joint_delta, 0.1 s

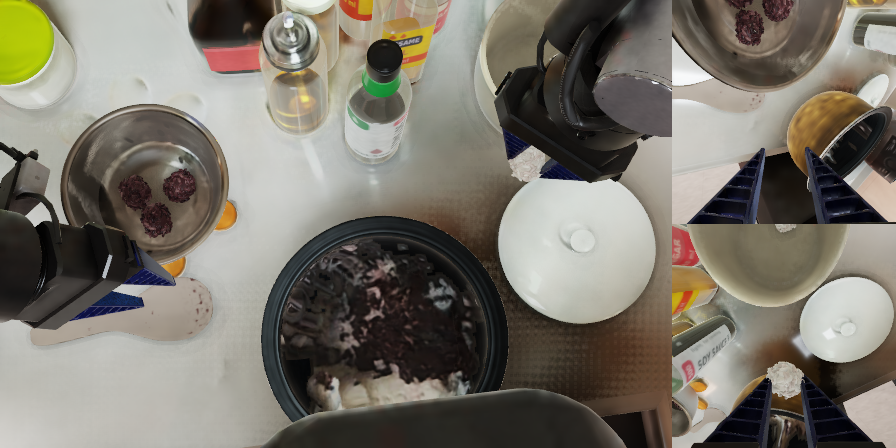R joints -66 -71 50 -112 -91 87 5, 342 -203 173, 4 9 -100, -64 -76 -9, 29. L joints -57 91 -63 -121 116 52 41, 270 165 152, -4 -53 -85, 31 -81 49, 42. Camera 159 4 956, 18 -2 -98, -13 -99 0

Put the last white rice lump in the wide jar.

R488522503621534486443498 L515563477471477463315501
